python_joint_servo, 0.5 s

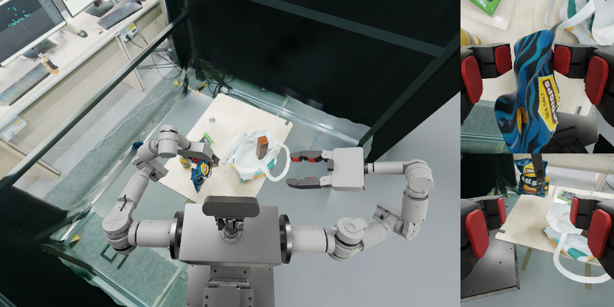R joints 157 -25 74 99 130 -94 151, 314 -267 367, 18 85 -49, 98 -21 0, 106. L joints -156 -94 139 -109 -61 124 -76, 417 147 196, 17 -21 -96, -26 -95 16, 45. Camera -132 -13 1346, 47 3 -88, 4 -100 -1
right.servo_j([2.735, -0.439, 1.283, 1.726, 2.268, -1.644, 2.635])
right.gripper.move(0.106)
left.servo_j([-2.719, -1.632, 2.420, -1.904, -1.059, 2.168, -1.334])
left.gripper.move(0.045)

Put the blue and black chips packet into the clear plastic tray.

left.servo_j([-2.750, -1.642, 2.402, -1.883, -1.081, 2.180, -1.335])
left.gripper.move(0.034)
